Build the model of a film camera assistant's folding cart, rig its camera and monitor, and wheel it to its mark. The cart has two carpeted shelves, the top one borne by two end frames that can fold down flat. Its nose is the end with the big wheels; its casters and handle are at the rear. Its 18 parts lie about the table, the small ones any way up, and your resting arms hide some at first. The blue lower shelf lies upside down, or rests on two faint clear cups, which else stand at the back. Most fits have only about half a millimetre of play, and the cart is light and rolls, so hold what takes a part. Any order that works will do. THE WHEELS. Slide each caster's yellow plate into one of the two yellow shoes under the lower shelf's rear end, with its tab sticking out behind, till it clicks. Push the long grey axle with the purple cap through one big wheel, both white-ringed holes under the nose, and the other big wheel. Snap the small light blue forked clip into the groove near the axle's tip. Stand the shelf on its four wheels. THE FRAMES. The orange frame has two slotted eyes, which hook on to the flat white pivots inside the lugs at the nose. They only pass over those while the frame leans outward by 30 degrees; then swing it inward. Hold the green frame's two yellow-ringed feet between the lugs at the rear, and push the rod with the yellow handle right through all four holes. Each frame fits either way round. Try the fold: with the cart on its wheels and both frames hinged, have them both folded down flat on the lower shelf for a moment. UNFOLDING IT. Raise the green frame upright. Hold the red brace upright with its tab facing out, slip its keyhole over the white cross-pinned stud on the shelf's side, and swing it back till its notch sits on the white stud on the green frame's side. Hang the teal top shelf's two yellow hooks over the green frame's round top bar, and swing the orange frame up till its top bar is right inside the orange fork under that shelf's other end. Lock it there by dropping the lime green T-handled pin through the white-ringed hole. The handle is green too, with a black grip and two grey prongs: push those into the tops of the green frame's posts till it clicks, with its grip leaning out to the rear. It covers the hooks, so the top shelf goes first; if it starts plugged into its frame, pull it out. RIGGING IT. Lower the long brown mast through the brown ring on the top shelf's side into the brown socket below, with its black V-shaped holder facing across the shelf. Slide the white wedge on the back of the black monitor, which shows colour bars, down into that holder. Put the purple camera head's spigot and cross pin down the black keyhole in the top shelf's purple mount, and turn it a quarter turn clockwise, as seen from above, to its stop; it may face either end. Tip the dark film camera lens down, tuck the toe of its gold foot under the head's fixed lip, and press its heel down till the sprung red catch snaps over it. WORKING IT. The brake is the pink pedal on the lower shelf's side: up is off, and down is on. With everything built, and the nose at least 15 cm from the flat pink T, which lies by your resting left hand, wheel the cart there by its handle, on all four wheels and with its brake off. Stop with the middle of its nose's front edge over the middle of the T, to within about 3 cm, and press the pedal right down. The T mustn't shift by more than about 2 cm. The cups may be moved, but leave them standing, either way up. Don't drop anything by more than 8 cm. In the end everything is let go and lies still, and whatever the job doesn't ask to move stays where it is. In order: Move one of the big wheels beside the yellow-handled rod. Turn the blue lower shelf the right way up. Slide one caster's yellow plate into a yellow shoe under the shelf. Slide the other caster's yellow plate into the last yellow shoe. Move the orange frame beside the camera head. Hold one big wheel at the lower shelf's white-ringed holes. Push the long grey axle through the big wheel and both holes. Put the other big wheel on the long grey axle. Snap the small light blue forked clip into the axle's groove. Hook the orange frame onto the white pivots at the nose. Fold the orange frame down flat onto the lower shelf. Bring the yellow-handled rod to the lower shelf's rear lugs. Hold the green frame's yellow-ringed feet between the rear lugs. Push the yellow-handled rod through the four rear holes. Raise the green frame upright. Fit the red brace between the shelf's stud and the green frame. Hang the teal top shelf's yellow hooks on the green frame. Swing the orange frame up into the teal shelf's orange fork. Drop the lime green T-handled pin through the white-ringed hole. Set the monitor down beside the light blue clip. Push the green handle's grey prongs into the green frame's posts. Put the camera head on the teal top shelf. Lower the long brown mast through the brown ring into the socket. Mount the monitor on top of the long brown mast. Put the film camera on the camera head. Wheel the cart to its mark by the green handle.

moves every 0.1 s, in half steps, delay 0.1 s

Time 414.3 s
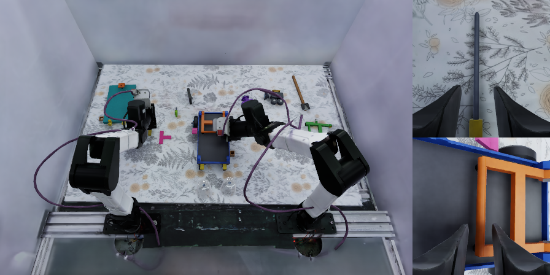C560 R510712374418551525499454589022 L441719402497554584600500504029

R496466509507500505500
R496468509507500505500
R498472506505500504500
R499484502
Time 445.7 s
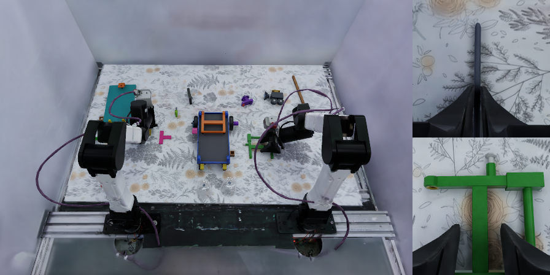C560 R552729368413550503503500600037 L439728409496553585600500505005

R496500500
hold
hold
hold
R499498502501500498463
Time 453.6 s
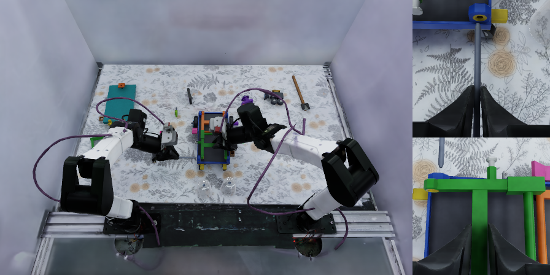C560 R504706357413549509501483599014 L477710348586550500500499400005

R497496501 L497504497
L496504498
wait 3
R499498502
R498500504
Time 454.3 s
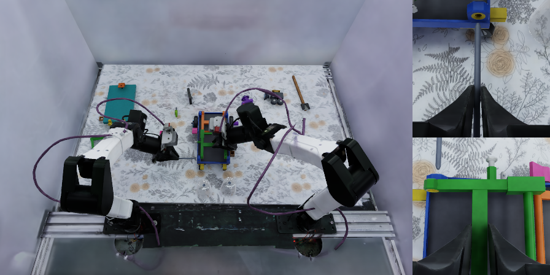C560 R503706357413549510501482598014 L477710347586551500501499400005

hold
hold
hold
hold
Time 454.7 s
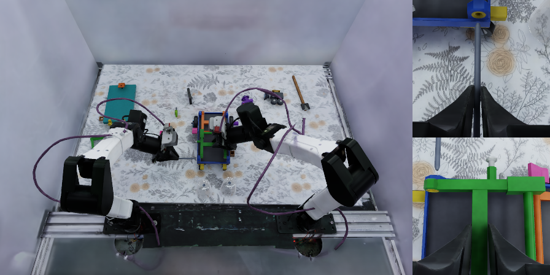C560 R503706358413549510501482598014 L477711347586551500501498400005

R500508500
R502514501
R502520501
R503524499
R504524495
R508530492
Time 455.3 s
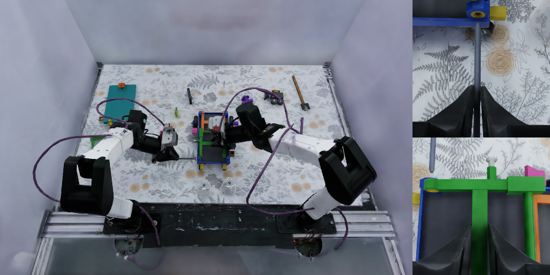C560 R502706359413548511501481598014 L477711347586551500501498400005

R508534491
R512538488495500496490
R513536486493500495490
R513532486493500495490
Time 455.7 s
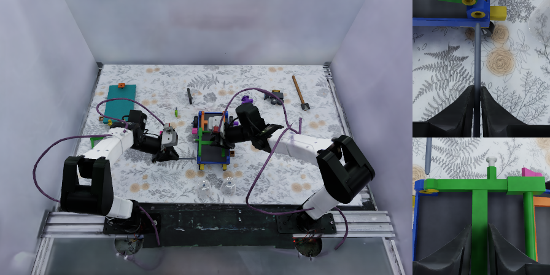C560 R502707360412547511502479598014 L477711347586551500500499400005

R513532484494500493490
R513532484494500493490
R513532484494500493490
R513530484492500492490
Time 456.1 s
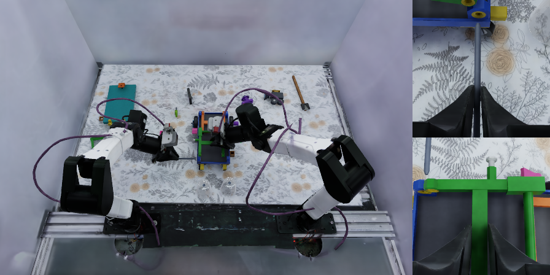C560 R502707360412546511502479598014 L477711347586551500500499400005

R513526486492500492490
R508518491495500496490
R504508495
hold
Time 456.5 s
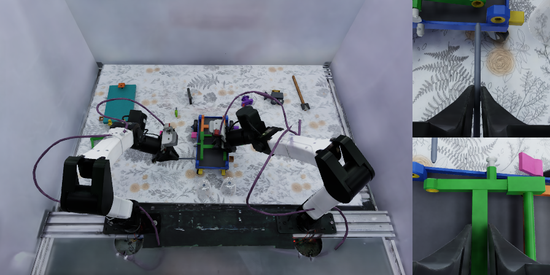C560 R503711357414549510501483598014 L477711347586551500500499400005

R498494504
R498494504
R498494504
R497494503
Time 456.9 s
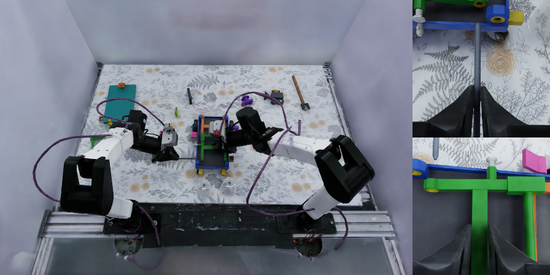C560 R504711357414549510501483599014 L477711347586551500500499400005

R497494503
R497494503
R498494504
R498494504
R498494504
R497494503 L499500493
R495494502502502501490 L497500488
R495494502 L494498484500502500495
R493496501502504501490 L494494484
R493496501 L494492484504504502495
R491494500504504502490 L492494483
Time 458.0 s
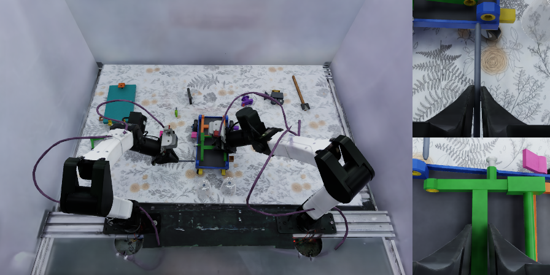C560 R503712357414550510502482598014 L476711345586551498499498400005

R493494501 L492494488
R496494500 L492498492
R497496501 L494498499
R497496501 L495498502
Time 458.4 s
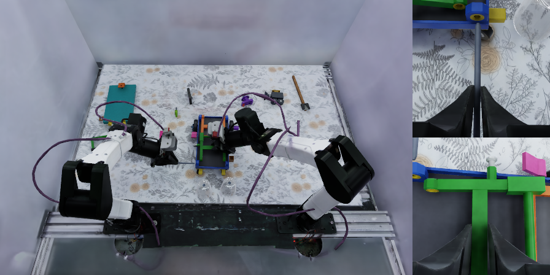C560 R503711357414550512502481598014 L476711343586552497497498400005

L494498504
L494498504
L495498502
R503502497 L497498503
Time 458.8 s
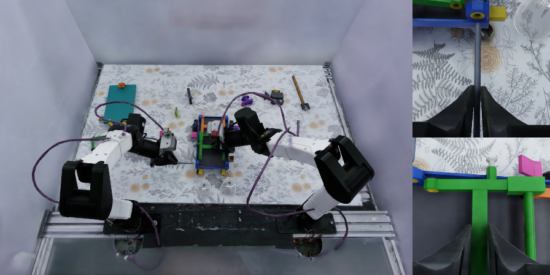C560 R502711358414549513503481598014 L476711343586552497498498400005

R503502497
R503500497
hold
hold
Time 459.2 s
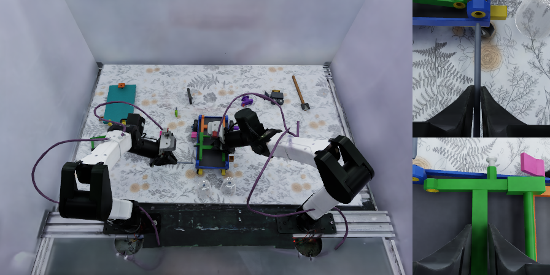C560 R502711357414549512503481598014 L475711343585552498498499400005

hold
hold
hold
hold
hold
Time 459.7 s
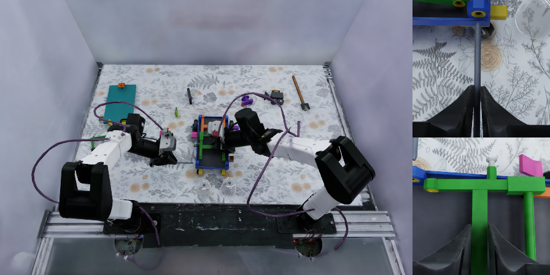C560 R502711357414549513504481598014 L475711343585552498498499400005

hold
R501504494
R500506489
R500506485
R496500483
R496498489
R497498497
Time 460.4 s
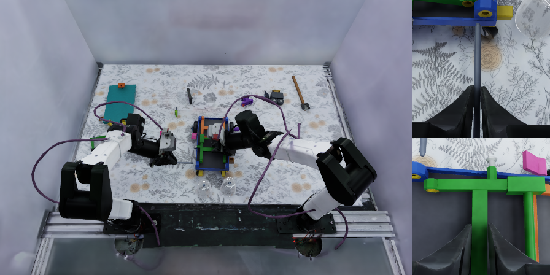C560 R503712355414549512503481598014 L475711343585552498498499400005

hold
hold
hold
R495498502
R492494503
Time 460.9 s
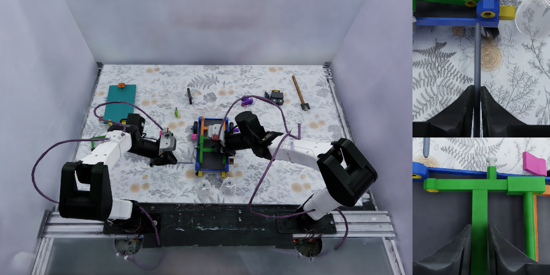C560 R503711355414549512503481598014 L475711343585552498498499400005

R492494503
R494494504
R494494504
R494494504
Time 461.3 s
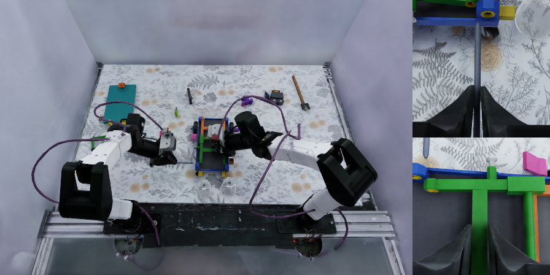C560 R502711354414550512503481598014 L475711343585552498498499400005

R494494504
R494494504
R494494504
R494494504
R494494504
R496494505
R495494507
R496496505
R498498504
hold
R500504500
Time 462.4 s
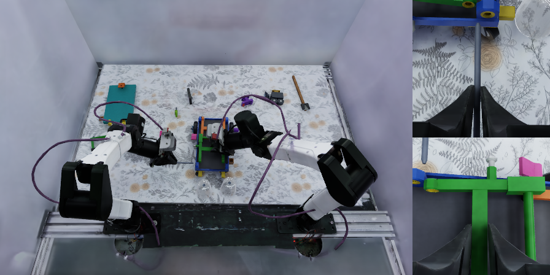C560 R502710355414549513503481598014 L475711343585552498498499400005

R500504500
R500504500
hold
hold
hold
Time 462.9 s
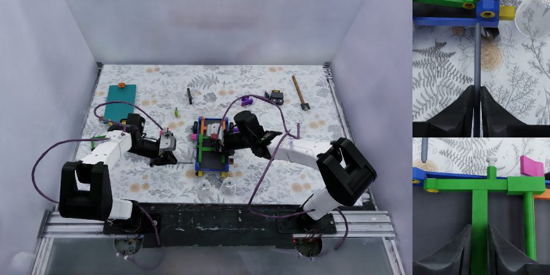C560 R502711355414549512503481598014 L475711343585552498498499400005

hold
R501500498
R501500494
R500500491
R501500487
R500500489
R502500490
R503500493
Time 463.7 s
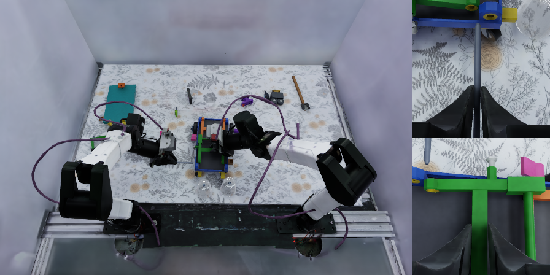C560 R501711354414549512503481598014 L475711343585552498498499400005

R503500493
R505500493
R505500493
R505500493
R505500493
R505502493
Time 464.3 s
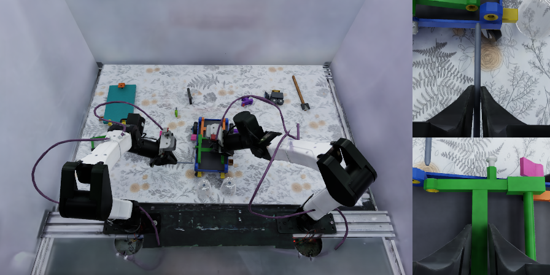C560 R501710354414549513503481598014 L475711343585552498498499400005

R504504495
R502506496
R501506498
R501504498
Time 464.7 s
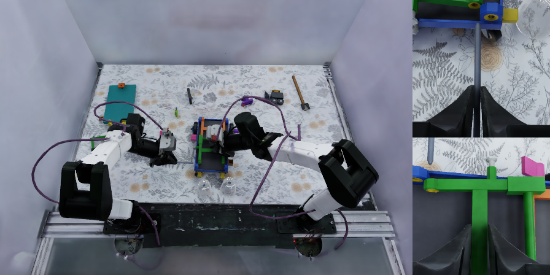C560 R501711354414549513503481598014 L475711343585552498498499400005

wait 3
L502500494
L503500488
L503500482
L504500476500502500495
L504502476
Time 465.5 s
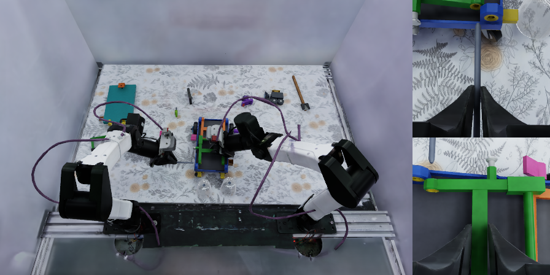C560 R502711353414549512503481598014 L475710343585552499498501400005

L504506476
L503510477494502499495
L502510479494502499495
L502510479494502499495
L504510480494502499495
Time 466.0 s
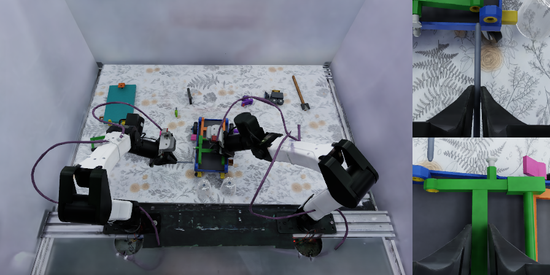C560 R502711353414549512503481598014 L475709343586552499498501400005

L503508484
L503502488
L502498494
L503498497
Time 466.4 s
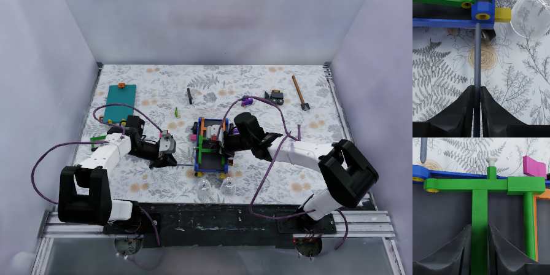C560 R502711353414549512503481598014 L475711341585552498498499400005

hold
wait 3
L503500499
L503500497
L503500497
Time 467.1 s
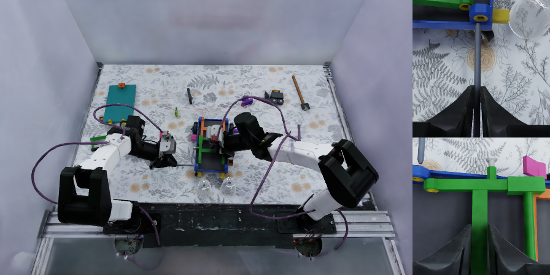C560 R502711353414549512503481598014 L476711340585552497498499400005

hold
hold
hold
hold
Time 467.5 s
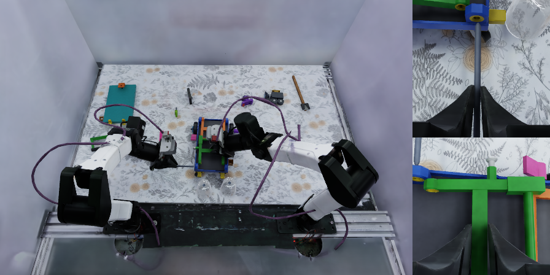C560 R502711353414549512503481598014 L476711340585552497498498400005

hold
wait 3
L504500502
L508500501
L513500501
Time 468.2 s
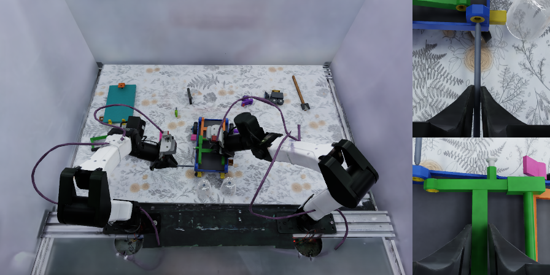C560 R502711353414549512503481598014 L476711340585552497498498400005

L512498503
L511498505
L511498505
L507500503
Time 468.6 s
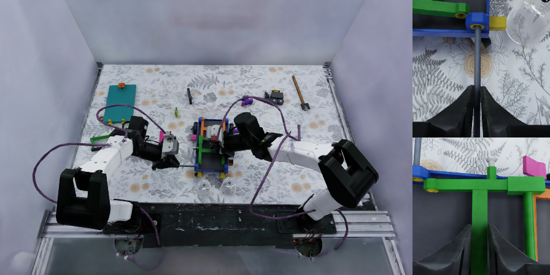C560 R502711353414549512503481598014 L478711340586552497497499400005

L503500503
hold
hold
hold
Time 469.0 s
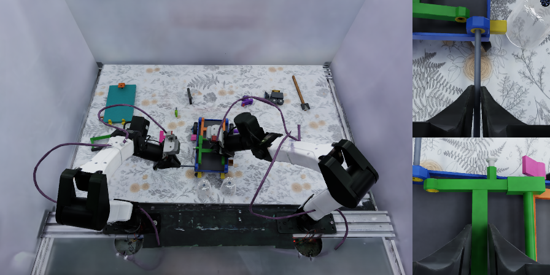C560 R502711353414549512503481598014 L479711340586551497497498400005

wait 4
R500500496498502499490
R500502489
R500502485
R501500478498504499490
R499494478
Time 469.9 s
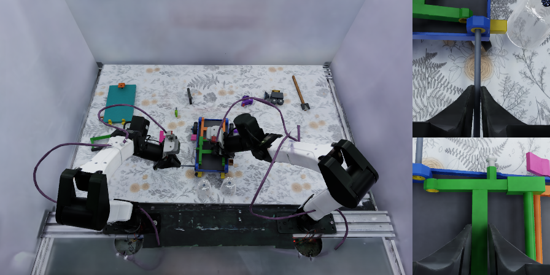C560 R502713352415551512504482598014 L479711340586551497498498400005

R498488480
R497484488
R498484495
R497484497
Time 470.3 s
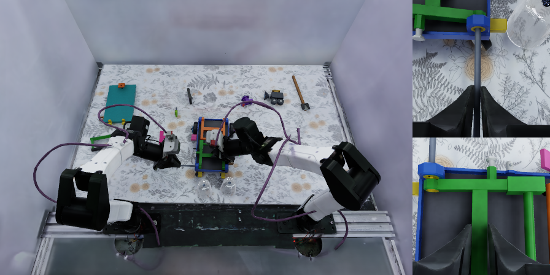C560 R502713350415551513505483598014 L479711340586551497498498400005

R496484498
R496484498
R496484498
R496484498
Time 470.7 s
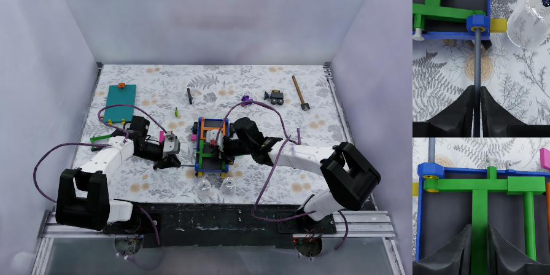C560 R502713350415551514505483598014 L479711340586551497498498400005

R498488499
R498494499
hold
hold
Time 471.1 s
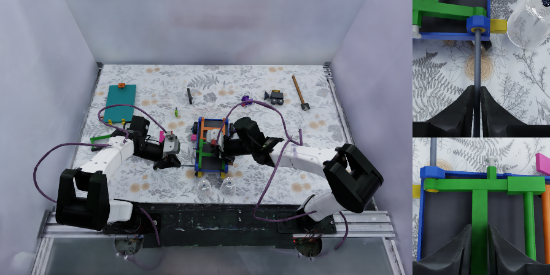C560 R502711350415550514506482598014 L479711340586551497498498400005

hold
L504500500
L507500499
L511500500
L513500499
L513500499
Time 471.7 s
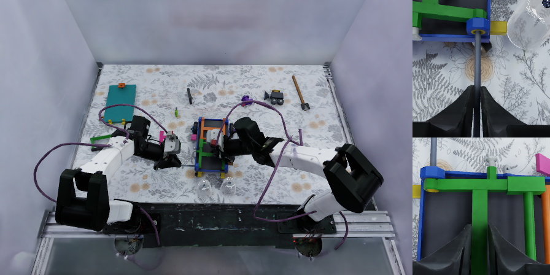C560 R502711350414550514506482598014 L480710340585552497497499400005

L513500499
L512502498
L510502498
L507502499
